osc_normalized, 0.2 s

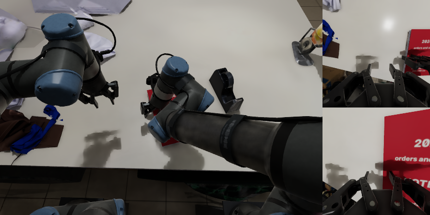R 418 54 44, -9 29 -95, 27 -91 -31, 59. L 391 220 195, -4 -1 -100, 28 -96 0, 53. Camera 87 4 744, 47 1 -88, 2 -100 0

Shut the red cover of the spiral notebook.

[0.011, -0.032, 0.121, -0.020, -0.007, -0.002, -0.35, 0.000, 0.000, 0.000, 0.000, 0.000, 0.000, -0.24]
